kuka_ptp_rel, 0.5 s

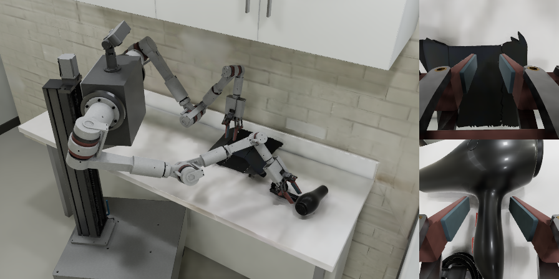R joints 158 -108 -121 -31 -11 74 70, 763 -83 43, 60 -25 -76, -54 -83 -15, 56. L joints -126 -104 116 -106 -27 140 64, 466 163 174, -9 -19 -98, -91 42 0, 33. Camera 539 -1497 1290, -9 82 -56, 99 10 0

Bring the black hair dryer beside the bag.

R: PTP_REL {A1 0.29, A2 -0.11, A3 0.00, A4 1.35, A5 0.04, A6 -1.03, A7 0.21}
R: GRIP(57.4)
L: GRIP(33.4)
